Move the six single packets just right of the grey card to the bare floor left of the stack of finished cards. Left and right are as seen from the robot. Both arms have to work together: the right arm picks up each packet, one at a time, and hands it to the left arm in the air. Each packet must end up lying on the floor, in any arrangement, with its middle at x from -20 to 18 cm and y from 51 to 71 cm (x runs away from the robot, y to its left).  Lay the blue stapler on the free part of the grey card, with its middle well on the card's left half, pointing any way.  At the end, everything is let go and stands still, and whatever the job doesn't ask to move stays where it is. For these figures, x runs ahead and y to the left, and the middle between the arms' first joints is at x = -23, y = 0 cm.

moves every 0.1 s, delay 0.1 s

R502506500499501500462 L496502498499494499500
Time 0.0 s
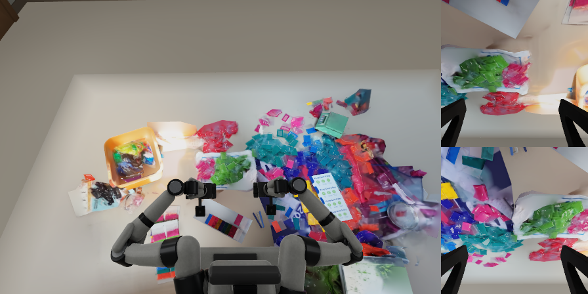C556 R550786376499595532400500498089e612748302 L474785374499595531400500497089e413743298

R505512500498502500462 L490505497498488498500
R509523499497502500476e504494497 L484508493497484498500e488478486
R512532499496503500500e504493496 L481511489496482497500e486469483
R515533499496504500500 L477509489497481498500
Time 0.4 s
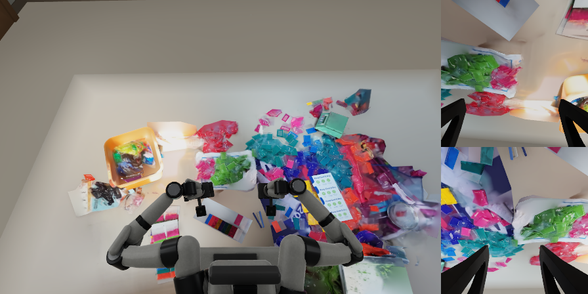C556 R552795375499596527400499500050e612748302 L469788372496596528403503475089e410738294

R515530502496504500500 L476508491497481497500
R512533499495503500500 L478513488496481497500
R510533499496503501500e498507498 L478513488496481497500
R506533497496502502500e497508498 L480511488496481497500e497467491
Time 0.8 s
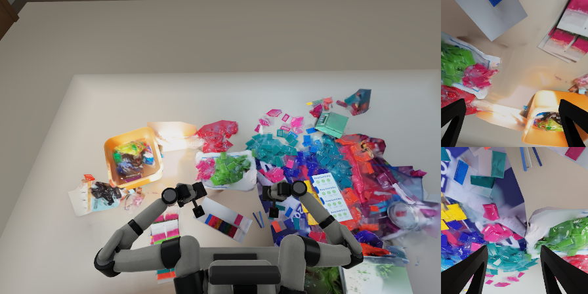C556 R558808376501598521400499506050e612751300 L459792369493597522416507446089e407726288

R510532499496503501500 L478510489496481497500e499467493
R511532500496503500500 L477507491496481497500
R507533498496502501500 L476506494497480498500
R507533499496503501500 L478510491497480497500
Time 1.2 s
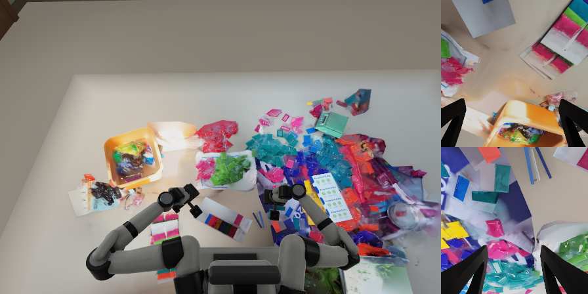C556 R563821376502599516401500512050e609756300 L450795366493598516435507425089e406717286

R506533498496503502500 L478511490497480497500
R505533498496502502500 L477510490496480497500
R505534498496502501500 L477509491496480497500
R505533499496503501500 L474510492497479497500
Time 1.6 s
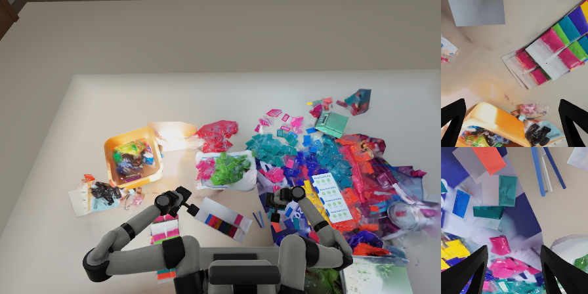C556 R567832376502599512401500516050e606761300 L445799362495599510454506411089e407712284

R503533498496502502500 L473509494498479498500
R502532498496502502500 L474508493497480498500
R501528498496502501500 L477507495497482498500
R499520499497501501500 L481505497498487499500
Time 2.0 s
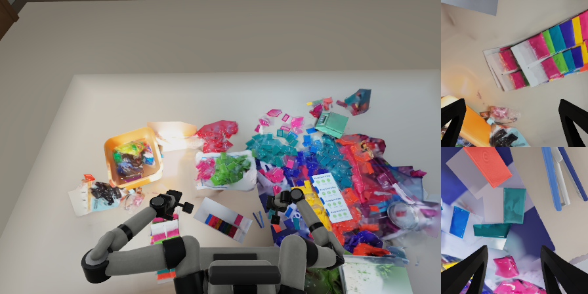C556 R569846376502600505402501520050e601767302 L435803359497600504481504402089e407709283

R499516500498501501500 L484505497499488499500
R499514500498501501500 L485505496499488499500
R499512500 L484504496498489499500
R498510500499501501500 L487503497499491499500
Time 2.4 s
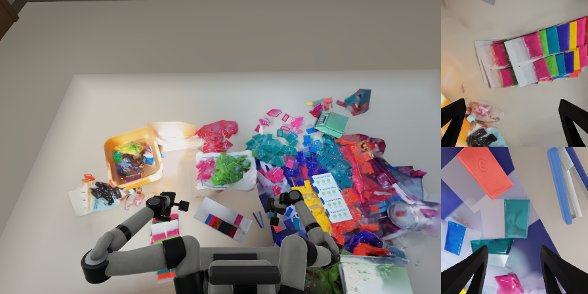C556 R569852375501600503402501522050e598769303 L432805357499600502494502400089e407709283

R498506501 L489502499500493500500
R499506501499500501500 L490502498499493500500
R499507501499500501500 L489502498499492499500
R499507500498501500500 L489503498499492499500
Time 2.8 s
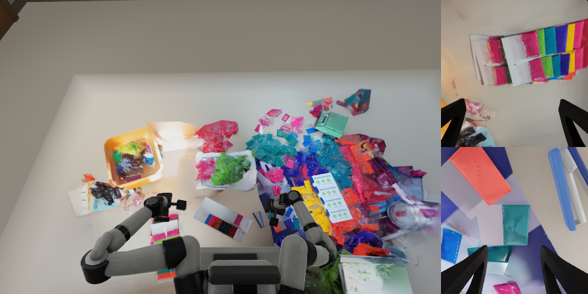C556 R569855375501600501403501523050e596770304 L430806357500600501502501400089e407708283

R498506501 L489503498499492499500
R499503502 L491502499499494500500
L494501500499497500500
L496500500
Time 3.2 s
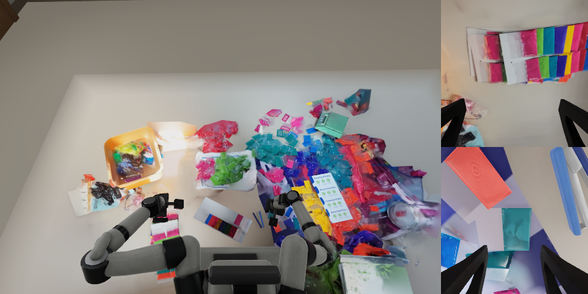C556 R569856375501600500403501524050e595771305 L427806356500600500509500400089e408708283

L496500500
L497500500
L497500500
L498500500
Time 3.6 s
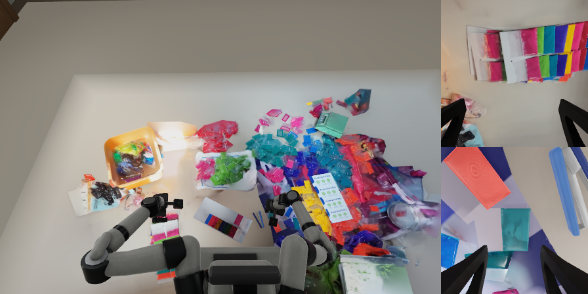C556 R569856375501600500403501524050e595771305 L426806356500600500510500400089e408708283

hold
hold
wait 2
R500510501
R500520502
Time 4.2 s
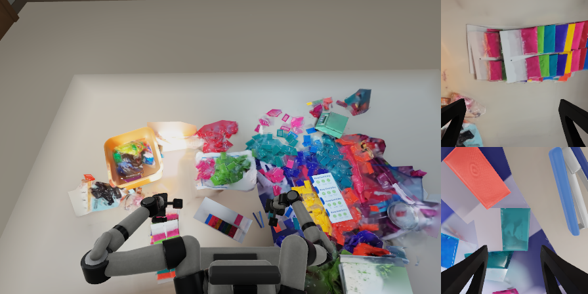C556 R569857376501600500403501523050e593771306 L426806356500600500510500401089e408708283

R498522500
R495518500
R496512500
R498508500
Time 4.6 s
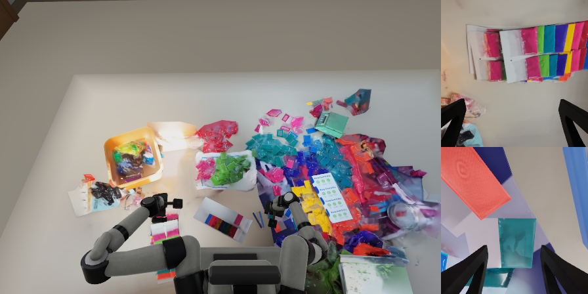C556 R569865375501600500403501524050e590773308 L426806356500600500510500401089e408708283

R499503501500500501495
R499501501500500500495
R499500501500500500492
R499500500500500500492
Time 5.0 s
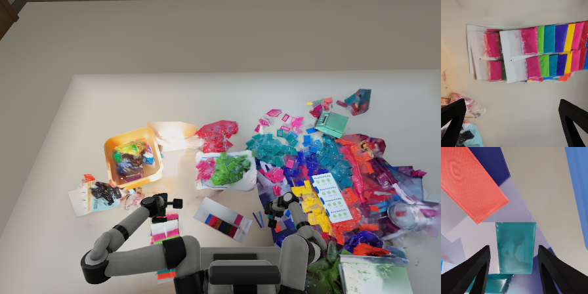C556 R569866376500600500403500524043e589773308 L426806356500600500510500401089e408708283

R500500499500500500492
R500500499500500500492
R500500499500500500492
R500501499500500500492
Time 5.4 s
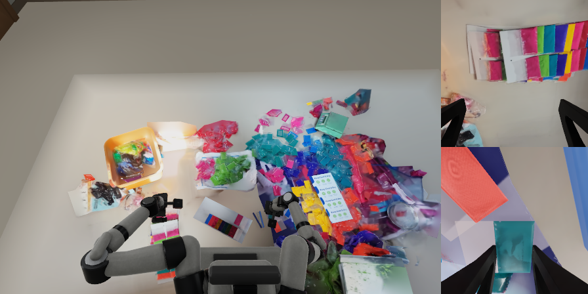C556 R569866376500600500403500524034e589773308 L426806356500600500510500401089e408708283

R500501500500500500495
R500500500500500500495
R500491500500500500506 L503501500498496497500
R500483500 L506502499496493493500
